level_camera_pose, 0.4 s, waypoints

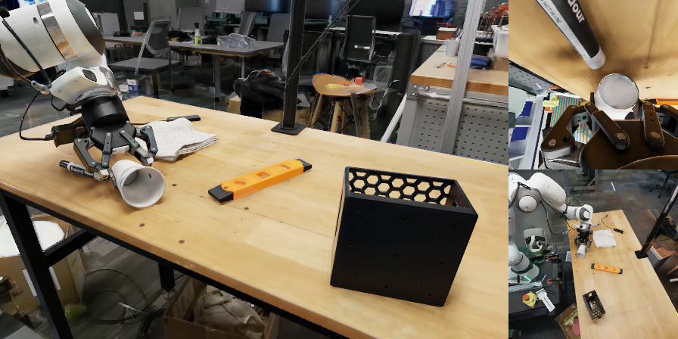R -210 299 537, 47 67 -58, 77 2 64, 61. Camera 327, 1 45 89, 100 -3 0
R448575384547567442577502564061

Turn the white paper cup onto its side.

R449574384548566442577501564061
